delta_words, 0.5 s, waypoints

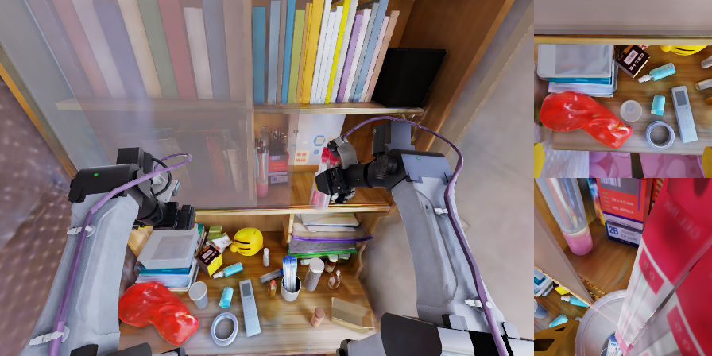R 171 298 434, -50 54 67, 81 3 59, 53. L -252 397 348, -4 88 47, 100 2 4, 93. Camera 872, 2 57 82, 100 -3 0

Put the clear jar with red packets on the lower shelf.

R left 11 away 82 tipaway 3 cw 12 close 6 L right 0
